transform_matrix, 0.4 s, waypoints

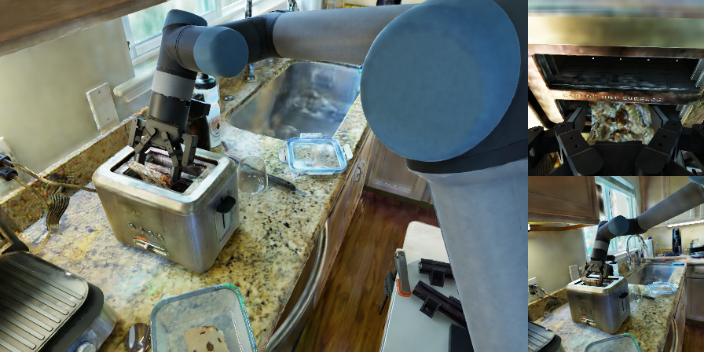R 714 -27 194, 5 50 -87, -100 -4 -8, 73. Camera 279 372 628, 34 -70 -63, -90 -44 0
matrix: 0.072 -0.996 0.046 0.714 -0.868 -0.039 0.496 -0.027 -0.492 -0.076 -0.867 0.194; gripper: 0.073

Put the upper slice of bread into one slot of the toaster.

matrix: 0.076 -0.993 0.092 0.713 -0.949 -0.044 0.311 -0.025 -0.305 -0.111 -0.946 0.190; gripper: 0.074
